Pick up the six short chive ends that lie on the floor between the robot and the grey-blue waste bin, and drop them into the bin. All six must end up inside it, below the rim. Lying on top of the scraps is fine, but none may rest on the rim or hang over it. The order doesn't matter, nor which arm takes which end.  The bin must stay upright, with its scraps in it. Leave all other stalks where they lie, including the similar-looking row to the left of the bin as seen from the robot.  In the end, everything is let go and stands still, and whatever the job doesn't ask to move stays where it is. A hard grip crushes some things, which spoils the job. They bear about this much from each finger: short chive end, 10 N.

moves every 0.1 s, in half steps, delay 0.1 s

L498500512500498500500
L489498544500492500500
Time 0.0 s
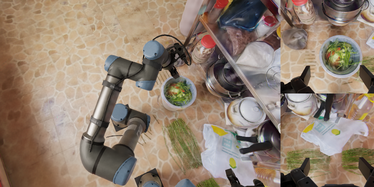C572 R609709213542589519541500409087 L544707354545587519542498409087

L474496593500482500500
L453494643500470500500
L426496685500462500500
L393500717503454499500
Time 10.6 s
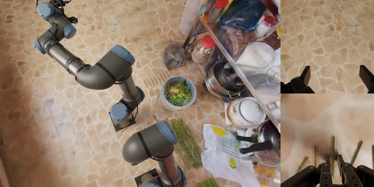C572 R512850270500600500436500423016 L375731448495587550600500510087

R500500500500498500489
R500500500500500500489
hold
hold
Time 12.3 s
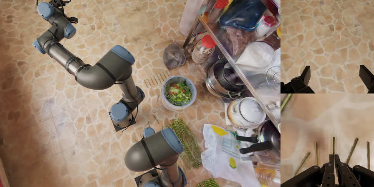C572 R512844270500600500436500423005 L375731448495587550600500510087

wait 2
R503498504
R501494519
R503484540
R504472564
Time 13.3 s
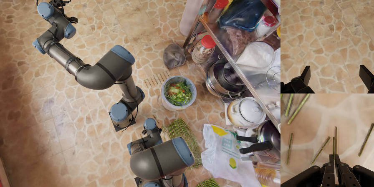C572 R515834288500600500436500423005 L375731448495587550600500510087

R545382605
R557364595
R565352581
R572344564
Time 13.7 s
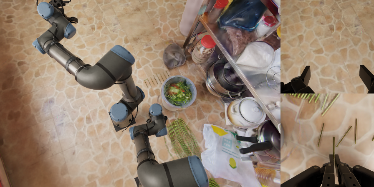C572 R525811306500600500436500423005 L375731448495587550600500510087

R573342547
R571346529
R565358515
R554380505
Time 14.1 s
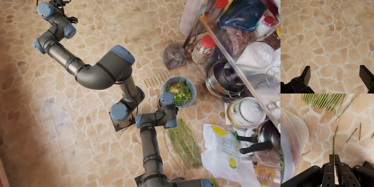C572 R536786312500600500436500423005 L375731448495587550600500510087

R541408500
R526442498
R512474500
R504492500
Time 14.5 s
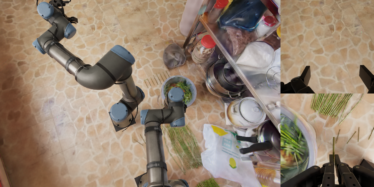C572 R543771311500600500436500423005 L375731448495587550600500510087

hold
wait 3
R508502518
R531514556
R562536603
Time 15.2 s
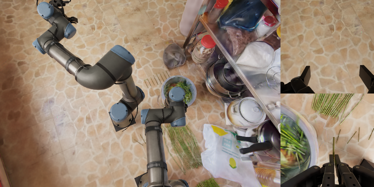C572 R545771315500600500436500423005 L375731448495587550600500510087

R588554630
R592564623
R569552586
R533528539
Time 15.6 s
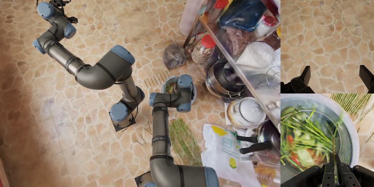C572 R558780334500600500436500423005 L375731448495587550600500510087

R509508509
hold
hold
hold
R500498500500500500514
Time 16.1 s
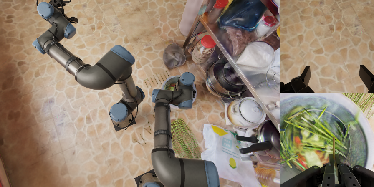C572 R561782337500600500436500423005 L375731448495587550600500510087

R500496500500500500511
R500496500500500500511
R502496501
hold
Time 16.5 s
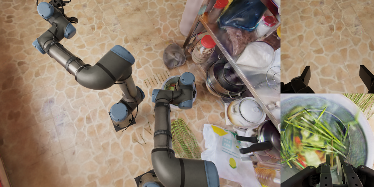C572 R561782337500600500436500423016 L375731448495587550600500510087

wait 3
R478488486
R425468445500504500500
R363446388500506500500
R332442337500510500500
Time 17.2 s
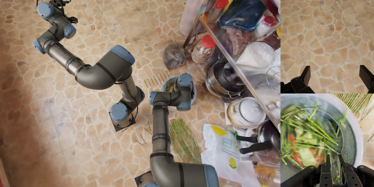C572 R550777329500600500435500424016 L375731448495587550600500510087

R341456315500510500500
R378478328500510500500
R425494379500508500500
R468500442
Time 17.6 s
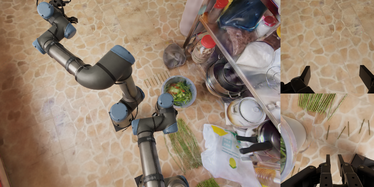C572 R527771301500600500431500428016 L375731448495587550600500510087

R493502485
hold
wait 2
R500512504
R501540519498502499500
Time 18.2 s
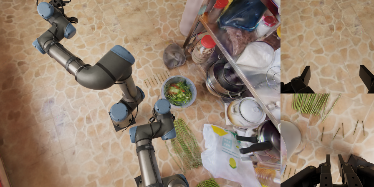C572 R525771297500600500430500429016 L375731448495587549600500510087

R502578538500504500500
R504620550500508500500
R508652552500510500500
R512676545498514499500
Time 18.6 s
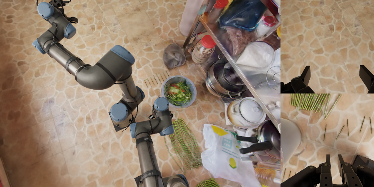C572 R525790305500600500427500431016 L375731448495587549600500510087

R517688532500514500500
R522690514500514500500
R524684497500512500500
R525666484500512500500
